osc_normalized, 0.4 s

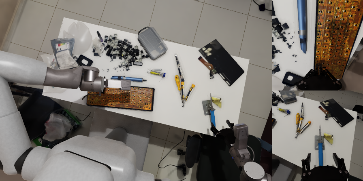R 255 -493 111, 62 27 -74, 39 -92 0, 69. L 307 104 49, 4 0 -100, -98 -20 -4, 2. Camera 238 -92 1024, 9 3 -100, 23 -97 -1

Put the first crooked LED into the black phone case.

[0.000, 0.000, 0.000, 0.000, 0.000, 0.000, -0.99, 0.004, 0.304, -0.011, -0.003, 0.028, -0.298, 0.98]
